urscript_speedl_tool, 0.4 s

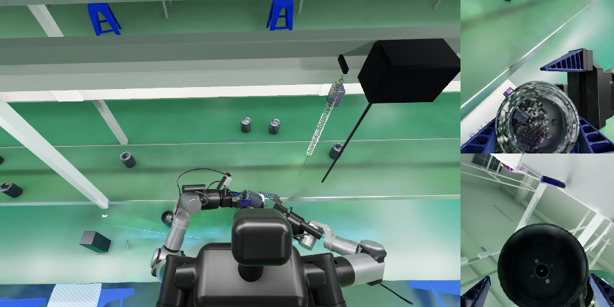R 92 1118 464, -82 -2 57, -51 49 -71, 93. L 46 1092 474, 88 40 26, 45 -54 -70, 69. Camera 1345, -2 83 55, 100 3 0

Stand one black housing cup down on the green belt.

speedl(in_tool([-0.005, -0.004, 0.001, 0.00, 0.00, 0.00]), a=5) # right
rq_move(26) # right
speedl(in_tool([0.037, -0.049, -0.063, -0.24, -0.01, -0.13]), a=5) # left
rq_move(141) # left
